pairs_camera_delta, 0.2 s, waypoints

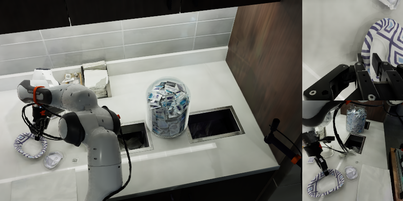R -545 178 1523, -16 94 31, -31 24 -92, 22. Camera 1322, 0 -64 -77

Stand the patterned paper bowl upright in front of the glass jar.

position x=-6 y=+5 z=+9 rotation rx=+1.1 ry=-1.7 rz=+0.7 grip=+1
